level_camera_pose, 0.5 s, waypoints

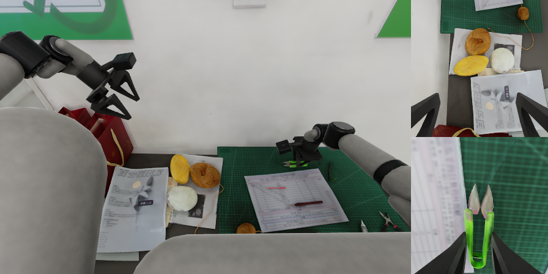R 344 630 477, -7 100 1, -6 -1 100, 25. L -205 327 440, 57 82 -2, -3 0 -100, 79. Base. Camera 678, -1 71 70, 100 2 0
R586657369493600501494499600025 L449582360557582498497500400079 B500500500

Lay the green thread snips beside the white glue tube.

R594656346491599507551498586019 L449582360558582498497500400078
